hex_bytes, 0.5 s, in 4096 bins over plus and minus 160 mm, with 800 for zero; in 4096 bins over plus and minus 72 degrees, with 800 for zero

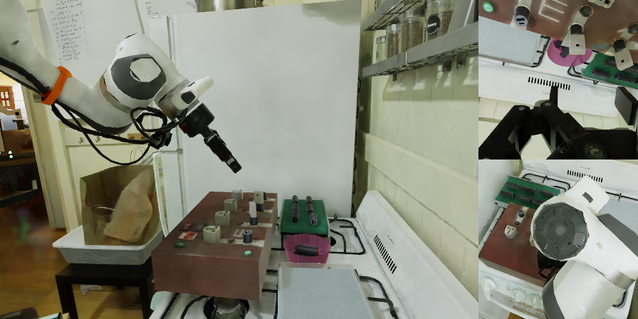R -16 148 662, 60 80 9, -15 1 99, 61. Camera 420, -1 20 98, 100 4 0

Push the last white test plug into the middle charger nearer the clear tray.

8127F67FD8008008004DC
